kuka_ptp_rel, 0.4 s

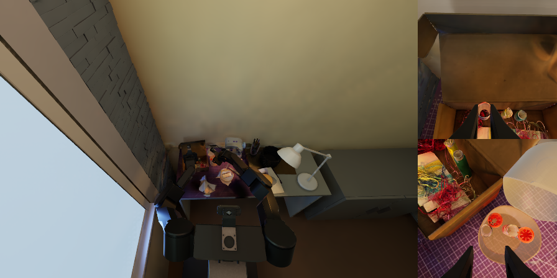R joints -58 4 58 -48 -47 23 53, 596 56 87, 28 48 -83, 85 -52 -1, 31. L joints 39 -25 -40 84 30 42 -55, 608 244 144, 77 14 -62, 18 -98 0, 12. Camera -95 61 1216, 63 3 -78, 3 -100 -2

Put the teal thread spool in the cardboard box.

R: PTP_REL {A1 -0.01, A2 0.01, A3 0.03, A4 -0.15, A5 -0.06, A6 -0.12, A7 0.10}
R: GRIP(31.7)
L: GRIP(8.2)
